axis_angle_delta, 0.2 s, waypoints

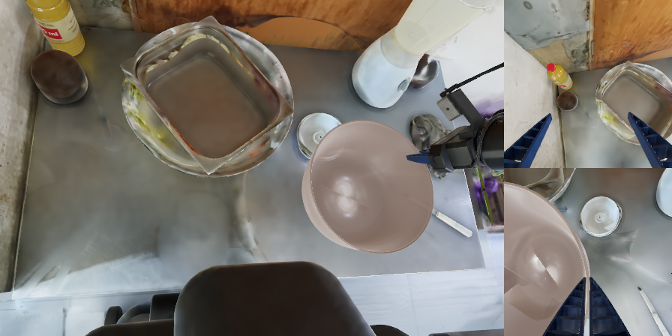R 344 -435 292, 19 26 -95, 48 -87 -14, 4. L 540 215 510, 58 -9 -81, -16 -99 0, 101. Camera 150 39 880, 27 -21 -94, -5 -98 20

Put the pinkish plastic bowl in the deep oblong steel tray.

right position: 3.3 4.3 0.4; rotation: 0.00 -0.15 -0.99 3.0; gripper: 0.0
